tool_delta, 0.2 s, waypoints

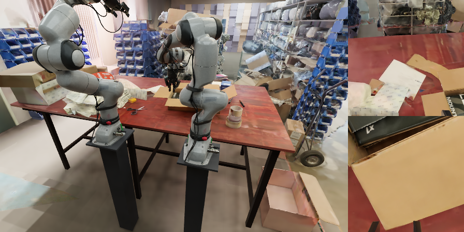R -16 487 1307, -3 100 -3, 83 1 -56, 35. L -340 -23 1326, 26 61 75, 95 0 -33, 89. Camera 703, 0 48 88, 100 0 0

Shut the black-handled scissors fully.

R493460510497504506501 L500500500500500500500
